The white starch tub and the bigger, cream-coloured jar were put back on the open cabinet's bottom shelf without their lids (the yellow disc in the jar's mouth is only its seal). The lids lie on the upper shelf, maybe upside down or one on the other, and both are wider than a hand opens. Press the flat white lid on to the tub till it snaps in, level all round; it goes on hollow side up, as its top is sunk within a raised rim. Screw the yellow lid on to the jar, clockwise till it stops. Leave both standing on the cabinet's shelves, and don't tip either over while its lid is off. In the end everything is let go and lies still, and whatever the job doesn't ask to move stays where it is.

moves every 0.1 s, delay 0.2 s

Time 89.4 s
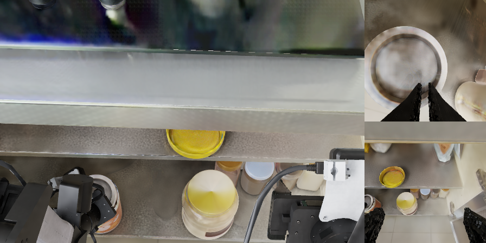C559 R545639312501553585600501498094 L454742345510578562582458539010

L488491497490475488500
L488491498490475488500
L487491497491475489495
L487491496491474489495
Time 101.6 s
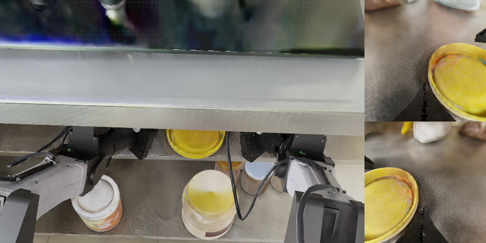C559 R523693372437541566573504568000 L491693374565543563570499429000

L499502499
L499503499
L499503499
L499503499
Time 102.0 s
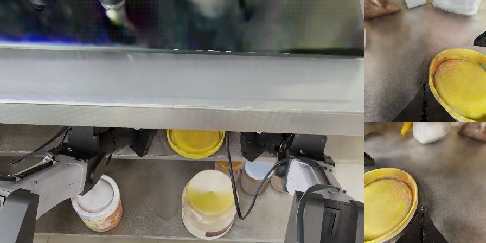C559 R523693372437541566573504568000 L491692374565542563570500428000

L499503499
L499503499
L499503498
L499503499
L499503499
R498508504 L500512503
R495517509 L501521506
R493522510 L502527507
R492521509 L503523508
R495509500503502500500 L503511500
R496509489 L503510489
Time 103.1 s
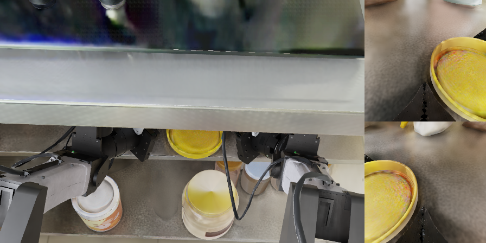C559 R521698374436542565572504569000 L491699375565543562570499428000

R497509479498502501500 L502511479
R498510472496502501500 L500511473497499501500
R498510466494502502500 L498511468495498501500
R498510464493502502500 L499511465494498502500
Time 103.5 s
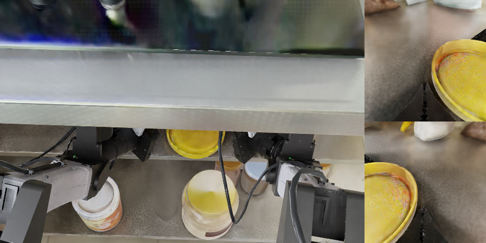C559 R520698374437537568572498569000 L491698374566538565570502428000

R499510471493502502500 L501511472493499502500
R500509478493502502500 L503510479493499502500
R508507484493502502500 L496508486493499502500
R515505486493502502500 L490506488493499502500
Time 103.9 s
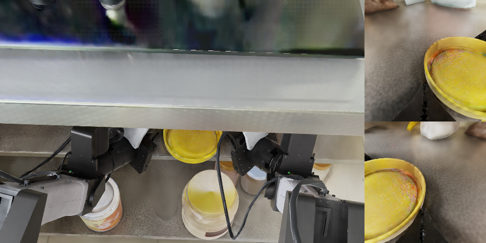C559 R519698369437537568572498569000 L490698369565538566570503429000

R520503487492502502500 L483505489493499502500
R526501488493502502500 L480503489493500501500
R521501490494502502500 L482503489493500501500
R514502489494501501500 L488503489494500501500
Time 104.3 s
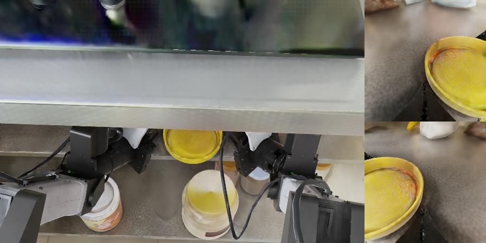C559 R521698368436538567572499569000 L489698369565538566570502429000

R506501481501501496514 L485499477494499502519
R504501472507502491506 L477496467493496503519
R504502471507503491500 L477496468493496503512
R505501470510504488500 L473492470494494503520
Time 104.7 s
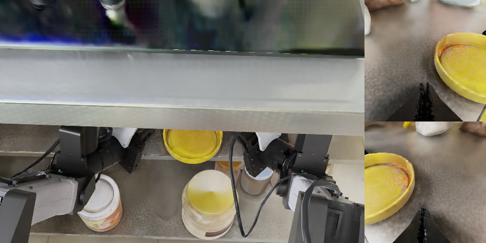C559 R525698366438538568573496568008 L483698366564541565571500430018

R506501472512505486505 L471489470496493503519
R506501474510505487505 L475488473497494503510
R506501474511506485505 L473485474498493503520
R506501473512507483500 L471485473498492503520
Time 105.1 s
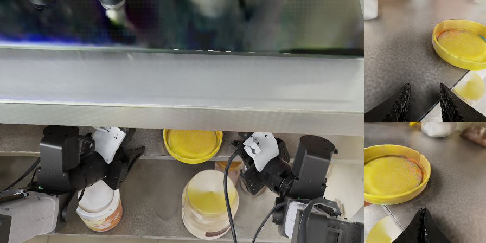C559 R525698359442536573573483567004 L476698358560545566575498433037

R506501475510506486500 L475490474497493503510
R503501476510506484500 L473490472497493503519
R502495478513506482500 L471490471497492504519
R501487484515505484500 L475494472497493503511
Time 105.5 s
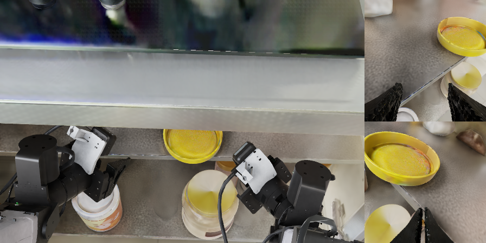C559 R527702351451537578572468561006 L468693351555546570579498439065

R500479488518505482509 L473492471497493503520
R500475491520506480509 L472492469496493503519
R499477491518505483505 L476496471496494503510
R497477492518506481506 L486498479497496503500
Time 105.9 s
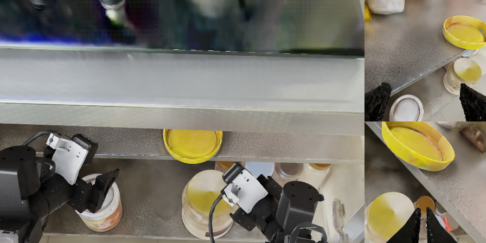C559 R525704346457538582568455557012 L460690345549548572583499444088

R496476494519507478506 L496503486497499502500
R491477494520508475510 L498507489496499501500
R489477495520509474507 L498505490497499501500
R491475498520511473511 L498504491
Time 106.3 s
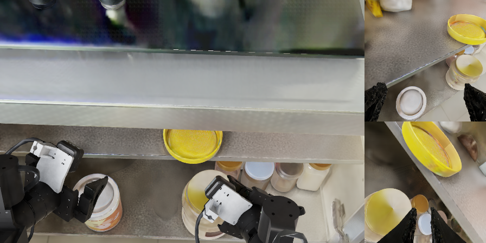C559 R520704342465537586557435550023 L456688341546550573585499447093

R493478499518513473507 L498504491
R495483499516514473511 L498502493
R496488497514515473508 L499498496
R505490497510513480500 L499497499
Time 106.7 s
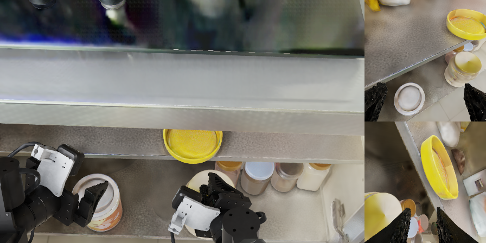C559 R511699342476530592538415537036 L456690339546552572585498447093

R507487497510513482507
R507485499510513484507
R503487499509512485500
R502487500508509489500
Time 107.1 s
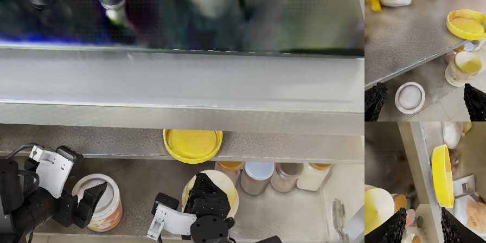C559 R509700341487528595523408531045 L456689339545551573585499448093

R505483502508509491507
R505483502508509492507
R500484501508508492500
R499487500507507491500
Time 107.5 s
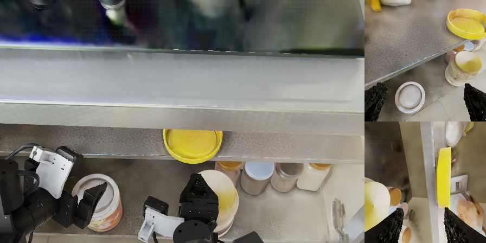C559 R507700341495527596511404527051 L456689339545552573585499448093

R500487500507507491500
R504486500506507494500
R506486501506506497500
R508487501506505500500
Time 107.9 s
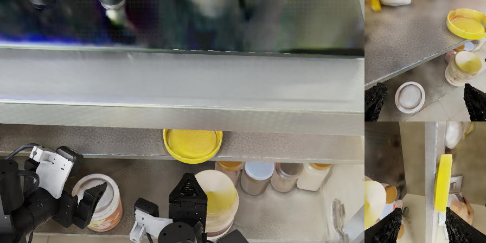C559 R504700340500524597501403524053 L456689339545552573585499448093

R507488501505504501500
R506488500505504502500
R506488500505504502500
R504489500505503502500
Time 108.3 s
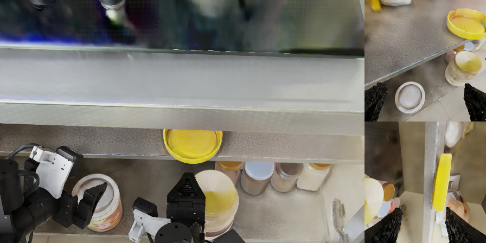C559 R505699341502524597499403524053 L456689339545552573585499448093

R503491500504502502500
R501494500
R501497499
hold
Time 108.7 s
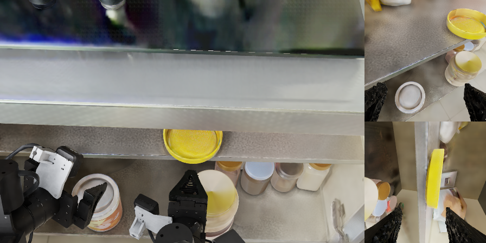C559 R506697341505520598501402520053 L456689339545552573585499448093

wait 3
R500500506501500500500
R500500514502501499500
R499500522503501499500
R498501527504502499500
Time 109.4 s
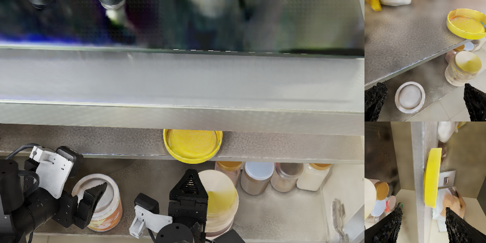C559 R506696341505518598502402518053 L456689339545552573585499448093

R501503528504502499500
R502503527504502499500
R502503520502501499494
R501502513501500499494
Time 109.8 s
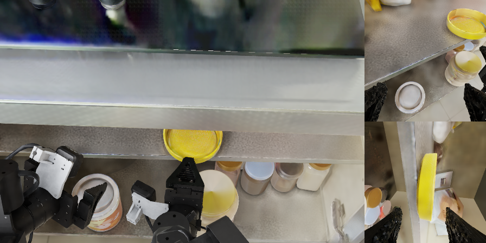C559 R504695348507514599502401514053 L456689339545552573585499448093

R501503507500500499495
R501504506
R501504506
R501504506
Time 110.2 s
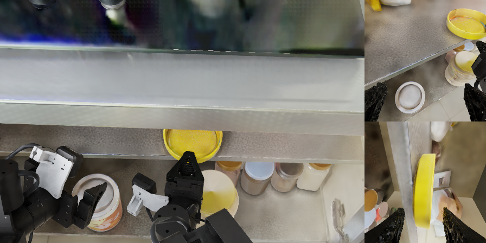C559 R505695351508512599502401512047 L456689339545552573585499448093

R501504504500499499494
R500504502499499500494
R499502501500499500488
R498501501500499500488
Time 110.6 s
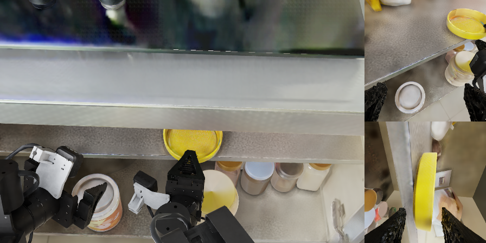C559 R505696352509512599502401512043 L456689339545552573585499448093

R498501501500499500488
R498500500500499500488
R499500500500499500488
R499500500500499500493
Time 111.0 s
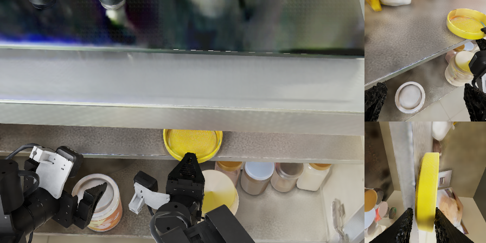C559 R505696352509512599501401512025 L456689339545552573585499448093

R500500500500500500495
R500500500500500500495
R501500500500500500495
R500491497500500500505
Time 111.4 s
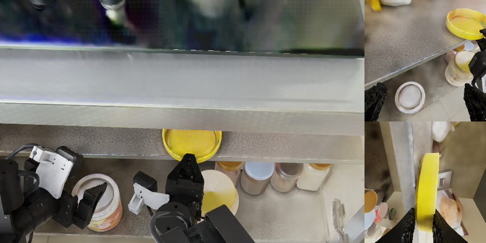C559 R505696352508512599501401512021 L456689339545552573585499448093

R500482494
R500473491
R500466488
R500476488
R501492490497500499500
R500505491495500498500
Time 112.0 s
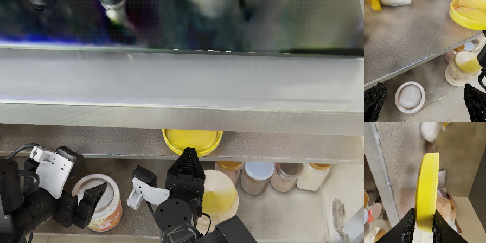C559 R505688352508509599503400509021 L456689339545552573585499448093

R500507491495500498500
R500504492496500498500
R500502492497500499500
R500499493
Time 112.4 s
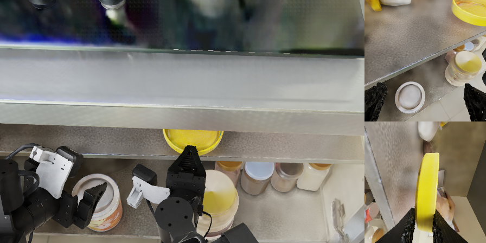C559 R505687351508511599502401511021 L456689339545552573585499448093

R500496496
R500496498
hold
R502501499
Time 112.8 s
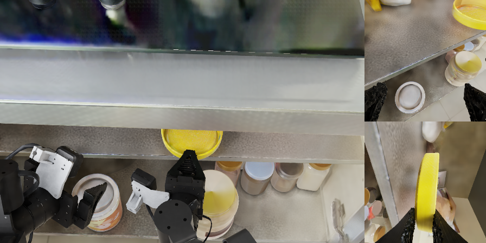C559 R505687350507513599501401513021 L456689339545552573585499448093

R502500500
hold
hold
hold
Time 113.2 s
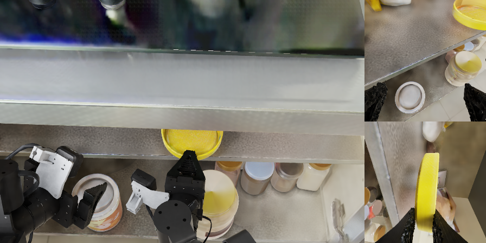C559 R505687349508513599501401513021 L456689339545552573585499448093

hold
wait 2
R503498486499497503500
R506497471498494505500
R506496463497492506500
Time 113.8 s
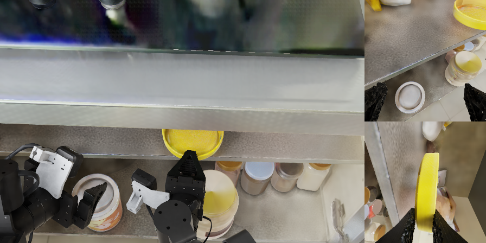C559 R505687349508513599501401513021 L456689339545552573585499448093

R503495462497489508500
R500499462496487508500
R499504462494487508500
R498505462493486507500
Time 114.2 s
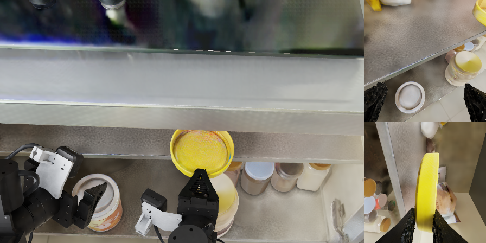C559 R510685337504514599506401514021 L456689339545552573585499448093

R498506461492486507500
R499508461491487506500
R498513475490494525500
R497520488487500544500
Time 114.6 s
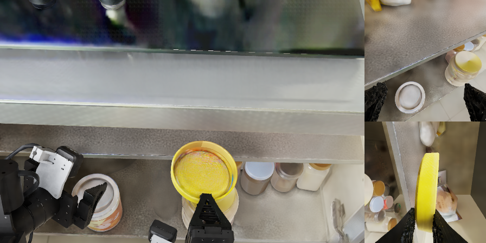C559 R512681324492515599514402516021 L456689339545552573585499448093

R496525497484505559500
R497522498485508568500
R496515498487510573500
R497512499488512576500
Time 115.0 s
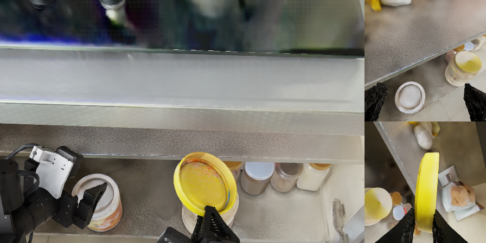C559 R512682320487517598552417521021 L456689339545552573585499448093

R497512499488512577500
R497510499488513577500
R497510499489513577500
R497509499489513577500
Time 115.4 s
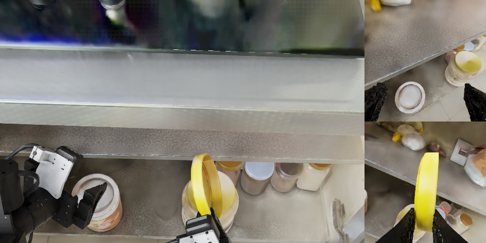C559 R511684319488518598595475516021 L456689339545552573585499448093

R497508500490513578500
R497508500490512578500
R497508500490512578500
R497507500490513577500
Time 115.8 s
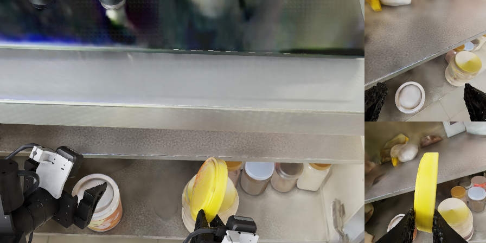C559 R510684319489519598588548500021 L456689339545552573585499448093

R502518501489502558500
R507529503490490539500
R510537505490480524500
R495520503495478515500
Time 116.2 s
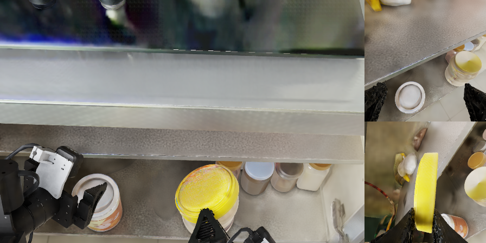C559 R514688320489523597534592482021 L456689339545552573585499448093

R479497500503479510500
R473477500510482506500
R482483500508488503500
R488490499505492501500
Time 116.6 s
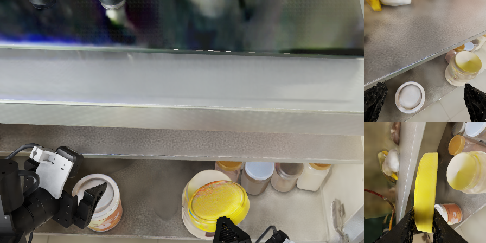C559 R516697320476531592524594475021 L456689339545552573585499448093

R491492499504494500500
R494496499503496500500
R497499499501497499500
hold
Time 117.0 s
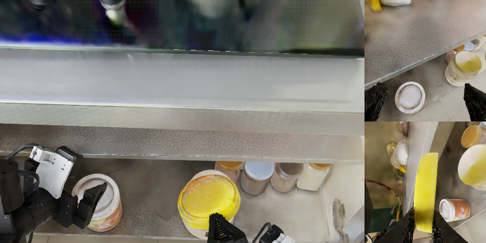C559 R513694320470527592524595480021 L456689339545552573585499448093

R500503499
R501503500
R501503500
R501503500
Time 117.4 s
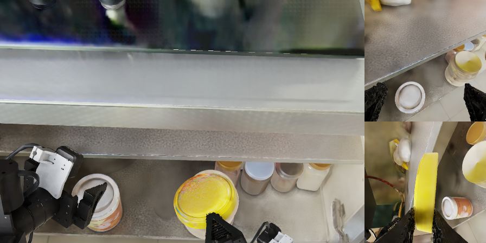C559 R512693320467525591524595482021 L456689339545552573585499448093

R501503500
R501503500
R501503500
R501503500
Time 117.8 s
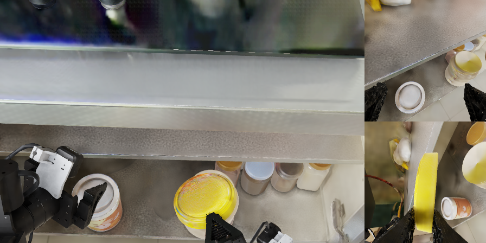C559 R512693320467525591525595482021 L456689339545552573585499448093

R501502500
hold
hold
hold
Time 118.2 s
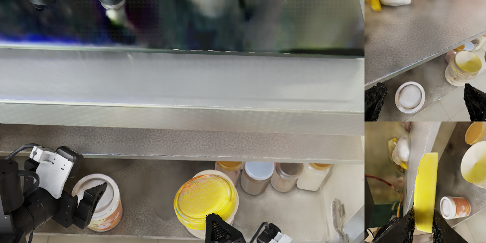C559 R512694320467527591525595481021 L456689339545552573585499448093

hold
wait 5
R506507505500494503500
R511516509499488506500
R513522511499482508500
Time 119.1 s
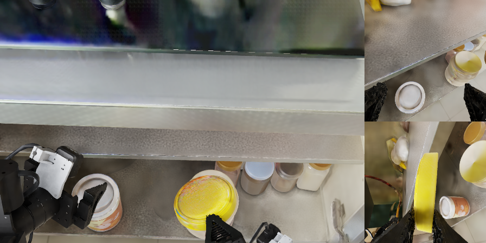C559 R513695320468527591525595480021 L456689339545552573585499448093

R505513513504475510500
R499500512512471511500
R497502508512470511500
R494511502510470511500
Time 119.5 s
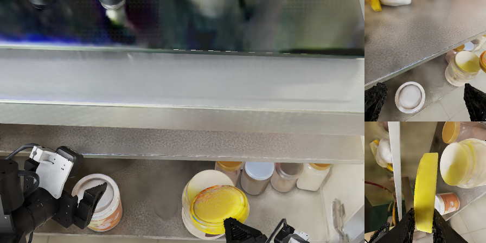C559 R521706323459533585518594472021 L456689339545552573585499448093

R493514500509471510500
R491512497507477508500
R490512496506481506500
R489512495505484505500
